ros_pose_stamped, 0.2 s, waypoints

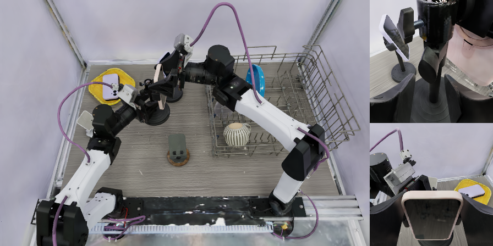R 311 123 410, 15 99 6, 99 -15 -2, 75. L 325 156 273, 75 -66 2, -66 -75 2, 43. Camera -173 32 968, 50 1 -87, -1 -100 -1
right_pose: {position: {x: 0.3109, y: 0.1229, z: 0.4104}, orientation: {x: -0.524, y: -0.440, z: -0.547, w: 0.482}}
right_gripper: {position: 0.0752}
left_pose: {position: {x: 0.3247, y: 0.1565, z: 0.2728}, orientation: {x: 0.656, y: -0.238, z: 0.668, w: 0.257}}
left_gripper: {position: 0.0427}

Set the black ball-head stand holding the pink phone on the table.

right_pose: {position: {x: 0.3091, y: 0.1228, z: 0.4116}, orientation: {x: -0.526, y: -0.439, z: -0.549, w: 0.479}}
right_gripper: {position: 0.0346}
left_pose: {position: {x: 0.3229, y: 0.1525, z: 0.2737}, orientation: {x: 0.654, y: -0.243, z: 0.667, w: 0.261}}
left_gripper: {position: 0.0000}
